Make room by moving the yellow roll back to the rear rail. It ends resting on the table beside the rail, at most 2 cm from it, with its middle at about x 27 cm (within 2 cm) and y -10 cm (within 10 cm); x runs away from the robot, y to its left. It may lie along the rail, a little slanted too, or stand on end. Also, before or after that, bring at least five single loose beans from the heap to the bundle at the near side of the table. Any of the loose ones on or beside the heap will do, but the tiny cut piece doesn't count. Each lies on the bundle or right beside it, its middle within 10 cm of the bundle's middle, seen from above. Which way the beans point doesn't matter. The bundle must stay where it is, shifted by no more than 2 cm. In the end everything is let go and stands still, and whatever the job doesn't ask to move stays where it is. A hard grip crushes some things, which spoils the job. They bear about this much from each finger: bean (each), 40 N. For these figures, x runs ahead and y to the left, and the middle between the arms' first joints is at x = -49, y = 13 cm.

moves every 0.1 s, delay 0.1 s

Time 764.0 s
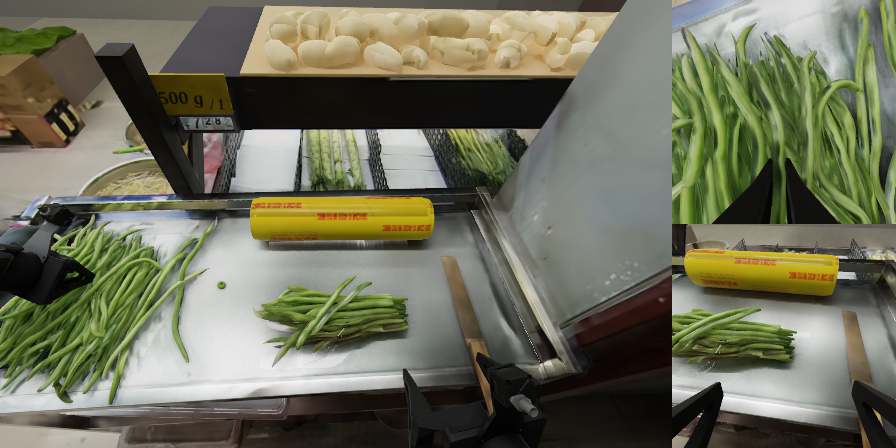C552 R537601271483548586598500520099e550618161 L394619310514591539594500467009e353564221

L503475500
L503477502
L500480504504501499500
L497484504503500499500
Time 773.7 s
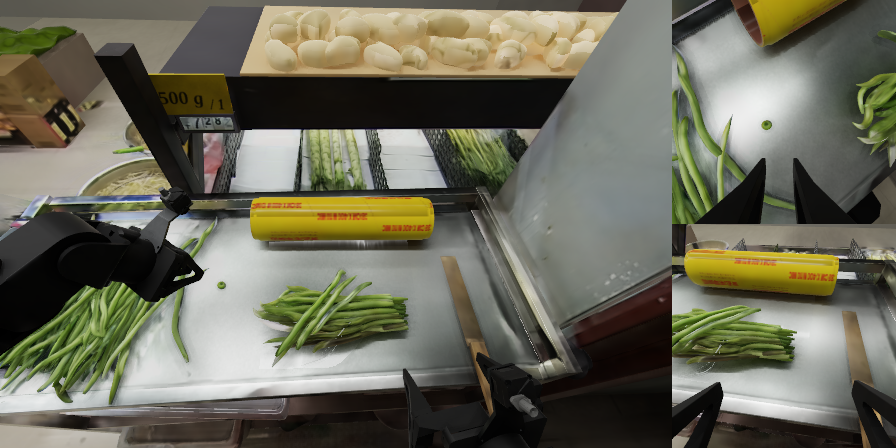C552 R537601271483548586598500520099e550618161 L445606305532589533584490447021e375564234

L460502503501495501500
L464502502501495501500
L461503502500495502500
L460502502501496502500
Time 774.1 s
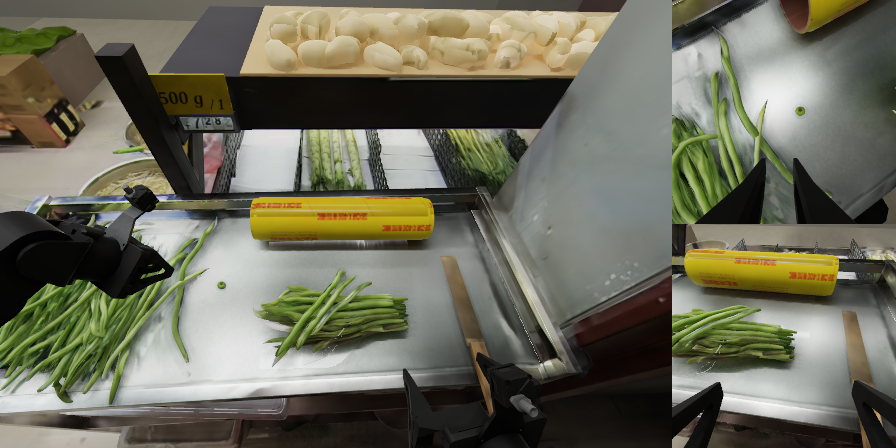C552 R537601271483548586598500520099e550618161 L432606307527590535587493451021e367563231

L464501503501496501500
L459502503501495502500
L458503503500494502500
L462503502500495502500
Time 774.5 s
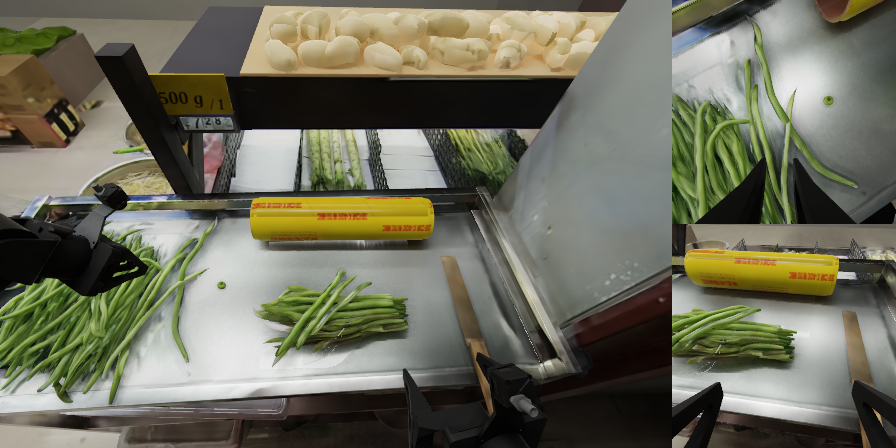C552 R537601271483548586598500520099e550618161 L421606308524590537589495454021e362562228

L459504503501495502500
L456505504501494502500
L458505503500493502500
L460509503500494502500
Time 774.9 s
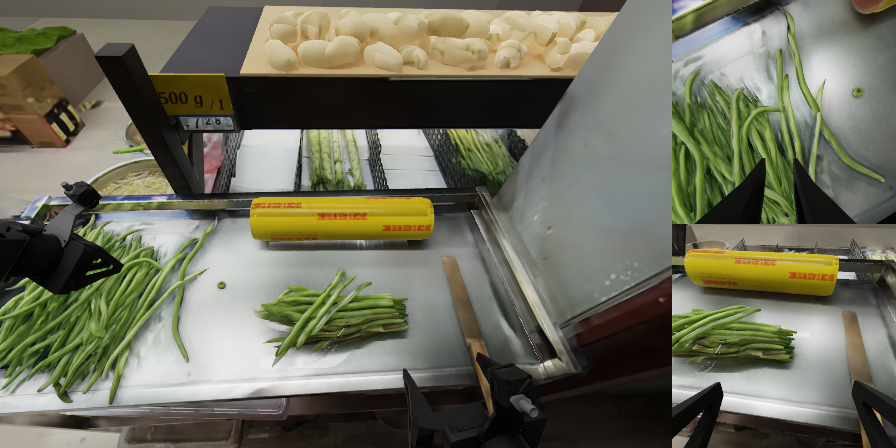C552 R537601271483548586598500520099e550618161 L409607309520590538591498458021e357561225

L467511502500495502500
L468513501499495502500
L475514500500496501500
L481515499500496501500
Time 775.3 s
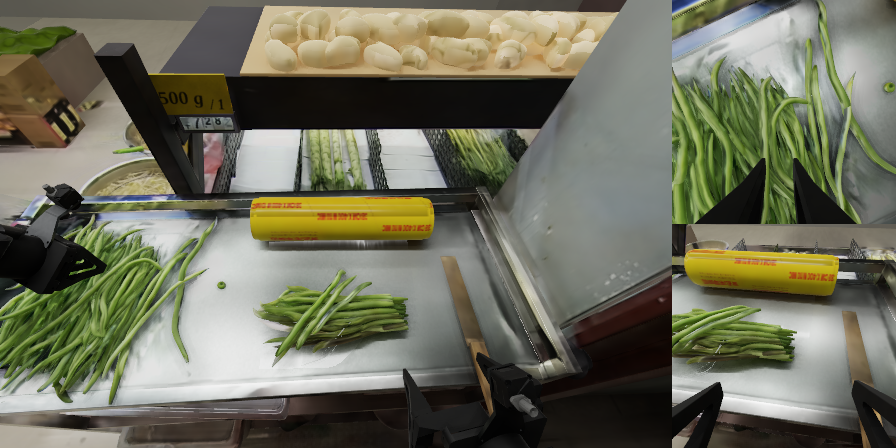C552 R537601271483548586598500520099e550618161 L404609310517590540592500460021e355561224

L487516497
L488512497
L490510498
L491511498
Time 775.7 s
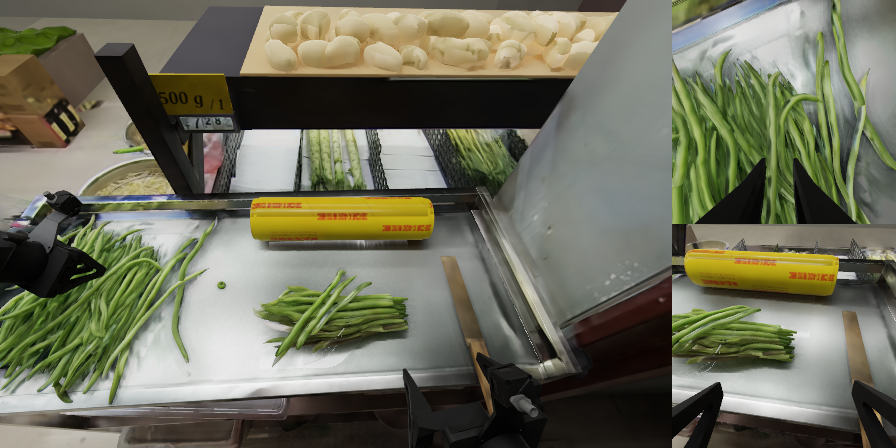C552 R537601271483548586598500520099e550618161 L402612310517590540592500462021e355562223

L491513498
L492514497
L492511497
L493509497
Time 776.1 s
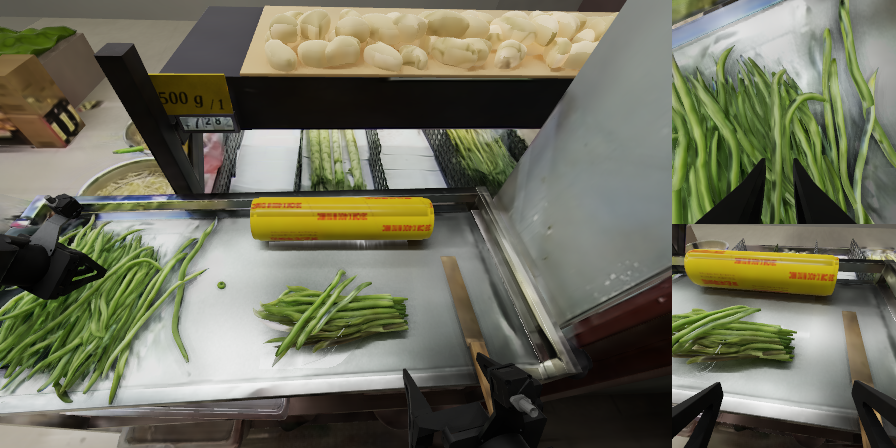C552 R537601271483548586598500520099e550618161 L401615310516590540593500463021e355563223

L494507497
L494506497
L494506497
L494506497
L495505497
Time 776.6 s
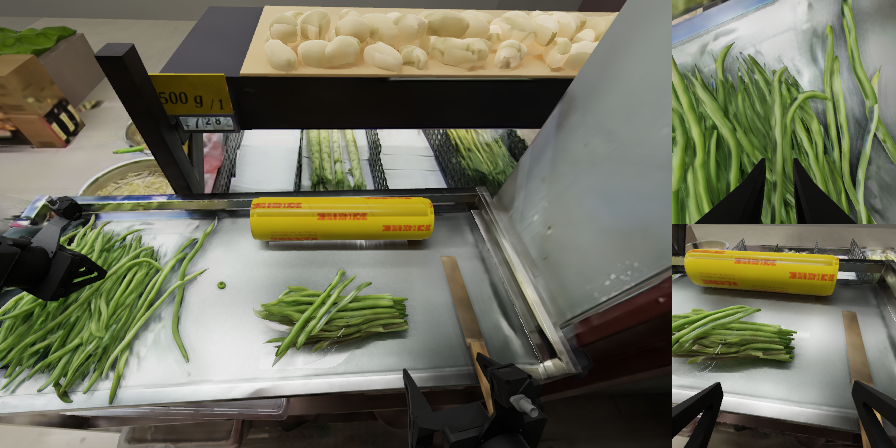C552 R537601271483548586598500520099e550618161 L400616310516590540593500463021e355563223

L497502499
L497500500
L497499500
L497499500
L497499500
L497499500
L498500500
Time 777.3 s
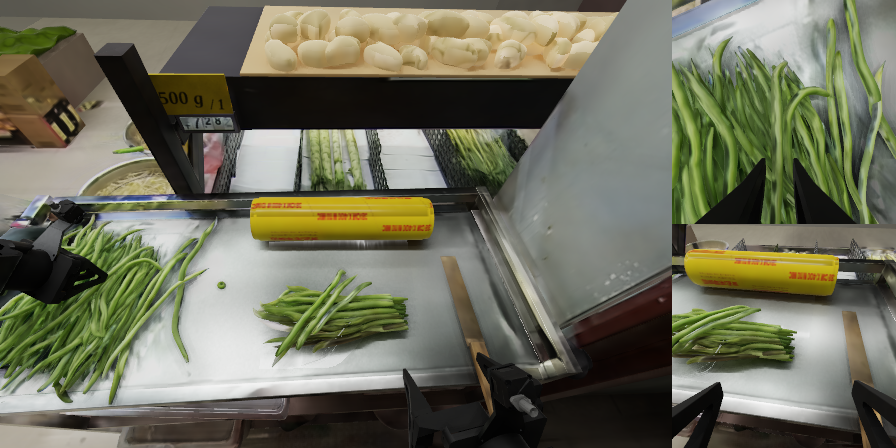C552 R537601271483548586598500520099e550618161 L400617309516590540593500463021e355564222

hold
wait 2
L500504500
L501509499500501500500
L500512499
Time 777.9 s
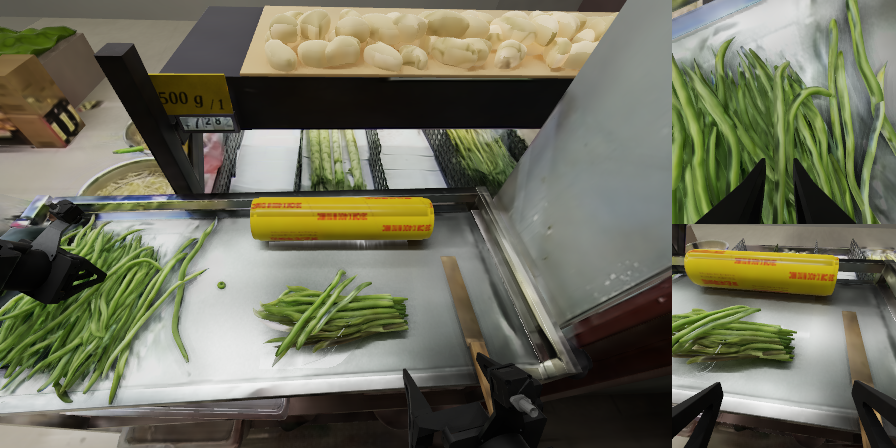C552 R537601271483548586598500520099e550618161 L400617309516590540593500462021e354564222

L499513500
L500511500
L503509500
L504506500499501500486
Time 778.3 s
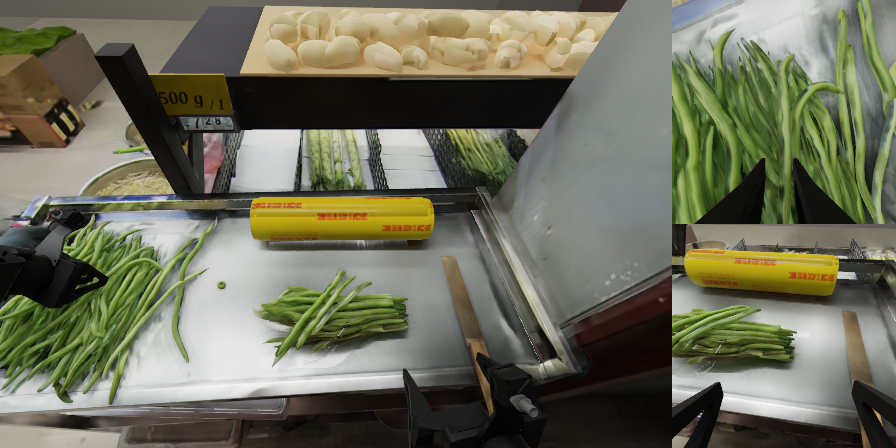C552 R537601271483548586598500520099e550618161 L398620309516590540593500463021e354565222

L504504500499501500486
L503503500499499500495
L503503500
L503504500
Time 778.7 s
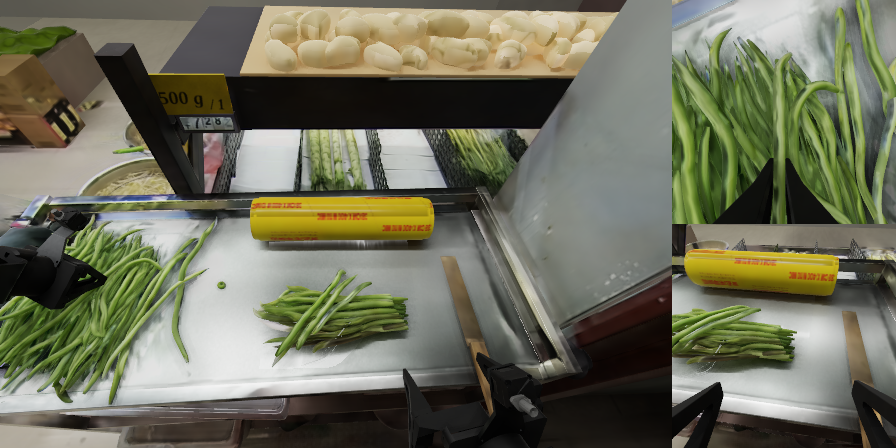C552 R537601271483548586598500520099e550618161 L399621309516590540593500462009e355565222

L503503500
L503500499
L503496500
L503489501
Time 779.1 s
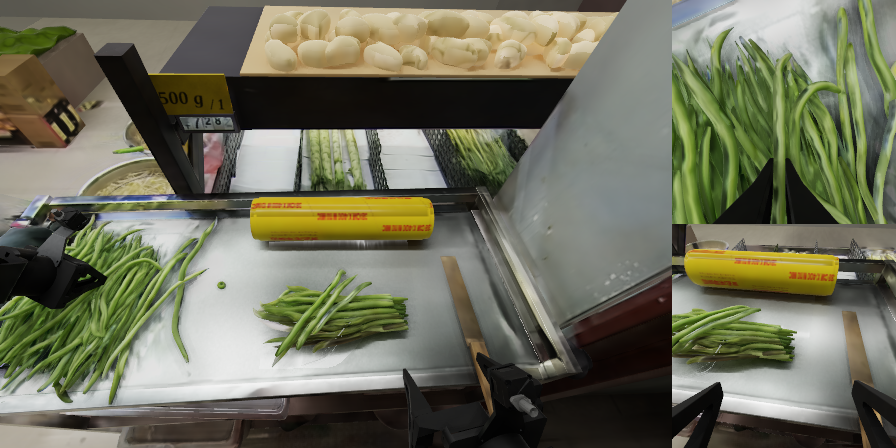C552 R537601271483548586598500520099e550618161 L399621310516590540593500463009e355565222

L503482501
L503478500
L503475501
L504477502502502499500
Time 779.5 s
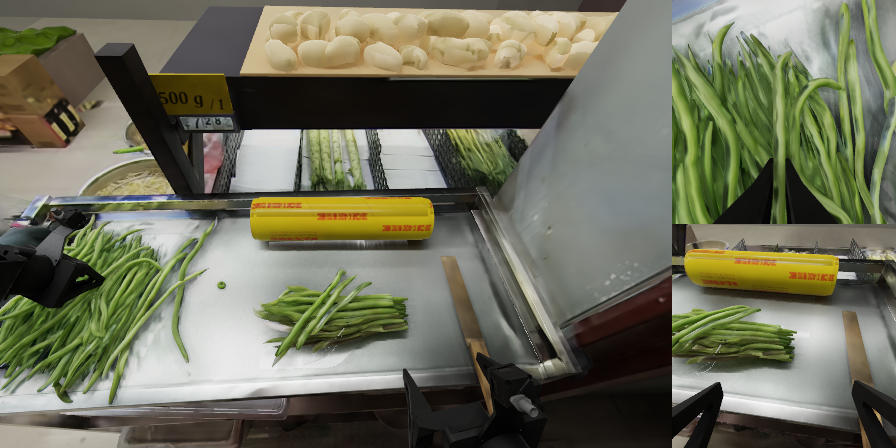C552 R537601271483548586598500520099e550618161 L399619308515592537593500464009e355565222

L502480504503501499500
L500485503503501499500
L500485503503501499500
L499485502
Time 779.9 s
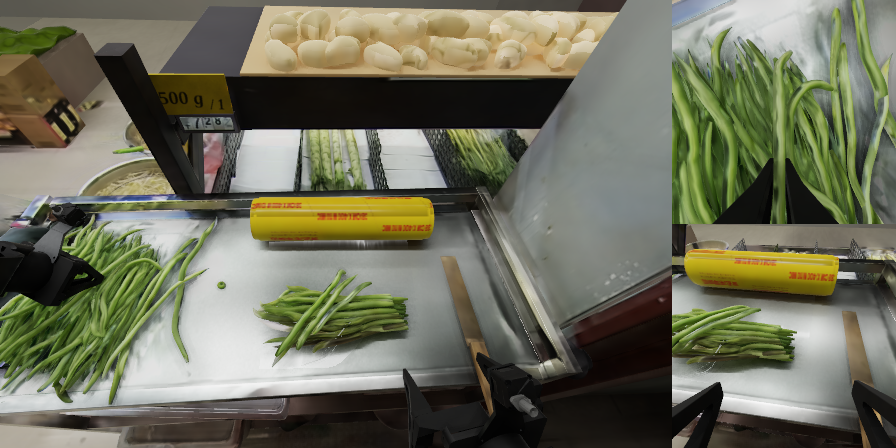C552 R537601271483548586598500520099e550618161 L399618308515592537593500463009e355564222

L499486502
L499489503
L500493502
L500496501
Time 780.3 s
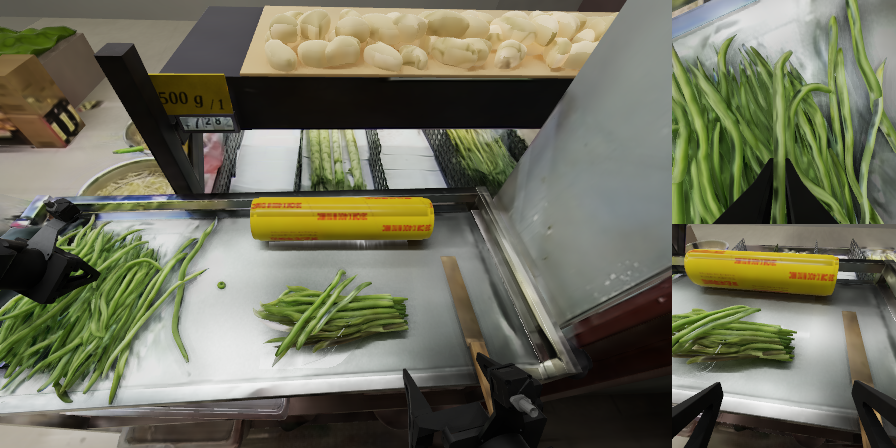C552 R537601271483548586598500520099e550618161 L399615309515591539593501463009e354563222

L500497500
L499498501
hold
hold
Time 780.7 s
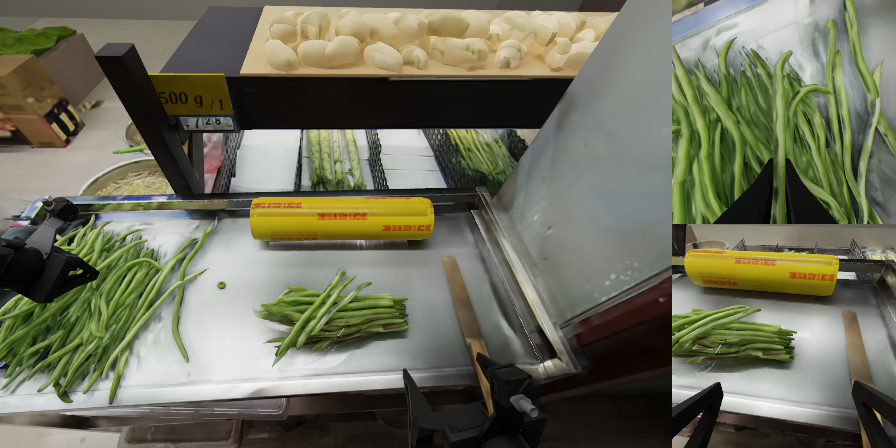C552 R537601271483548586598500520099e550618161 L399615309515591539593501463009e354563222

hold
L507494500499501499500
L514488499
L528489499500503498500
L542493497500505497500
L540499496499505498500
